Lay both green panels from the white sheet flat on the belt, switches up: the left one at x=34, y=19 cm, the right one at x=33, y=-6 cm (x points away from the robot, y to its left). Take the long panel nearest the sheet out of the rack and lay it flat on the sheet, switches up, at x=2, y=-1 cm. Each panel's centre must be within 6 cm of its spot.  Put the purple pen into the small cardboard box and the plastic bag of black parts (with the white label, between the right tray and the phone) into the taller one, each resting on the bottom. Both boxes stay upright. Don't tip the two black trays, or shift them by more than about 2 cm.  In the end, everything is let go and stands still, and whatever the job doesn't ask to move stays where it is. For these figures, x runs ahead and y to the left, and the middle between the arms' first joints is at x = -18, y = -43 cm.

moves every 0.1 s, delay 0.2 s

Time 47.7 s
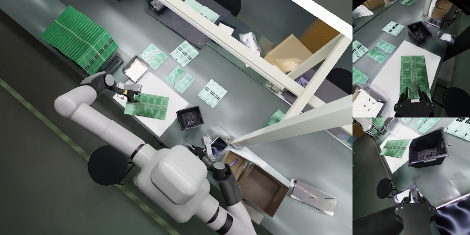C578 R527831272451571551587544522021e587776164 L447822345550586491481501402032e404700304

R485509454486518523513
R484510456487517521508
R485509460488516519500
R490507469491512514500
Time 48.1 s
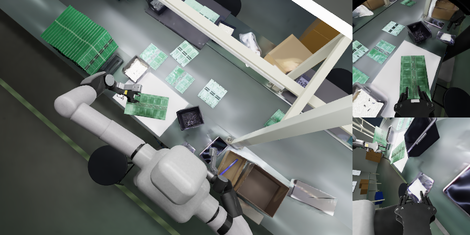C578 R521832257440558554567574494043e585766150 L447822345550586491481501402032e404700304

R492504477493508511500
R496502488496504506500
R499502495
hold
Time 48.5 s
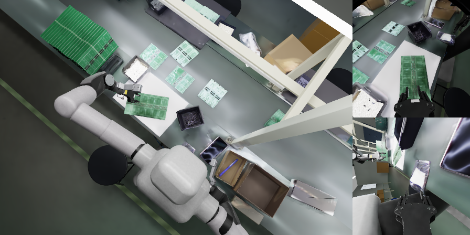C578 R517833247438553558549584476044e584758144 L447822345550586491481501402032e404700304

hold
R504507497
R508514493
R507518495
R503518498
